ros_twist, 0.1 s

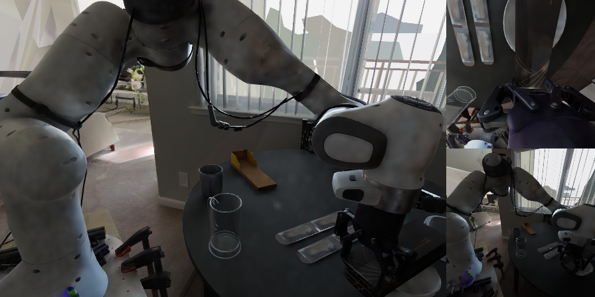R 505 -341 132, 0 2 -100, -10 -99 -2, 77. Camera 52 -504 562, 51 76 -39, 83 -56 1

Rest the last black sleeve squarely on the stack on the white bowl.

twist: {linear: {x: -0.001, y: -0.004, z: 0.002}, angular: {x: 0.00, y: 0.00, z: 0.00}}
gripper: {position: 0.037}
